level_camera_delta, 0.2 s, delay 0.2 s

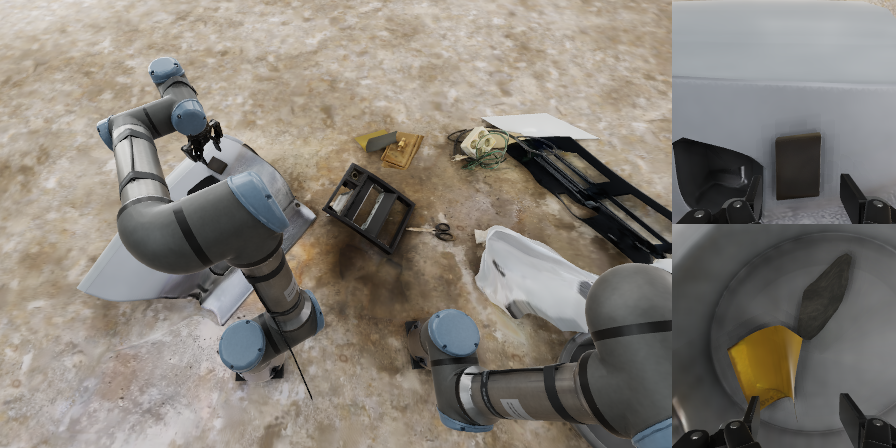R 788 940 30, -28 96 1, -4 0 -100, 65. L -406 801 679, 1 100 0, 52 -1 85, 64. Camera 1047, 0 88 47, 100 0 0

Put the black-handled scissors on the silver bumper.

R500500500500500500499 L616508515500539500501
